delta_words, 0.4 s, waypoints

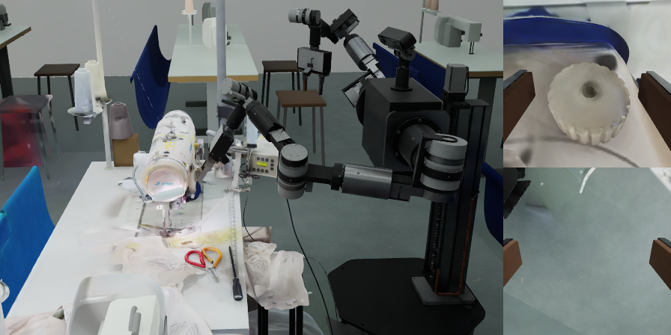R 249 620 2500, -1 100 1, -70 -2 72, 74. L -161 748 1894, -53 85 -9, 5 -7 -100, 59. Base. Head 16 36. Camera 830, 0 36 93, 100 0 0

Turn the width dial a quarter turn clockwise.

R right 0 L right 2 up 3 tipaway 1 open 1 B500500500 E499500
